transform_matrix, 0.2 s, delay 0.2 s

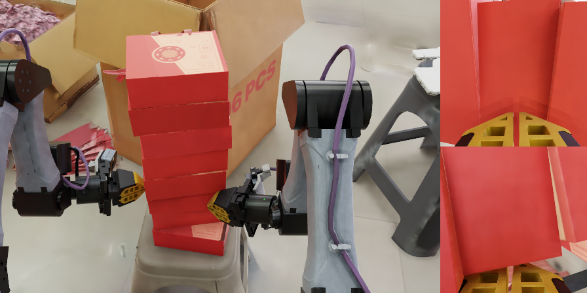R 327 -39 -52, 23 92 -31, -9 -29 -95, 0. L 352 121 -46, 41 -89 -20, 10 -18 98, 0. Camera -218 -122 618, 73 9 -68, 13 -99 1
right matrix: 0.970 -0.088 0.228 0.327 -0.244 -0.293 0.924 -0.039 -0.015 -0.952 -0.306 -0.052; gripper: 0.000
left matrix: 0.908 0.096 0.408 0.352 0.419 -0.179 -0.890 0.121 -0.012 0.979 -0.203 -0.046; gripper: 0.000

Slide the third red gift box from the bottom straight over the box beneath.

right matrix: 0.966 -0.090 0.240 0.330 -0.256 -0.295 0.920 -0.041 -0.012 -0.951 -0.308 -0.054
left matrix: 0.906 0.101 0.411 0.352 0.423 -0.185 -0.887 0.121 -0.013 0.978 -0.210 -0.049
